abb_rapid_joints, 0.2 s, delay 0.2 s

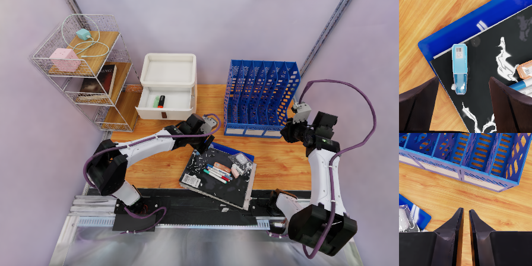R joints -21 59 51 -33 -29 -23, 294 -348 195, 78 21 -58, 26 -97 -1, 8. L joints -45 93 62 -19 5 1, 274 11 100, 38 -52 -77, -75 -65 7, 60. Camera -114 11 860, 51 2 -86, 2 -100 -1
T_ROB_R: MoveAbsJ [-21.1,59.4,51.1,-33.2,-29.5,-22.8], vmax, fine, tool0;
T_ROB_R: g_MoveTo 7.8;
T_ROB_L: MoveAbsJ [-44.9,93.0,61.8,-19.4,5.2,1.0], vmax, fine, tool0;
T_ROB_L: g_MoveTo 60.3;

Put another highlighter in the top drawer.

T_ROB_R: g_MoveTo 7.2;
T_ROB_L: MoveAbsJ [-45.0,93.2,61.6,-19.4,5.5,0.8], vmax, fine, tool0;
T_ROB_L: g_MoveTo 60.6;
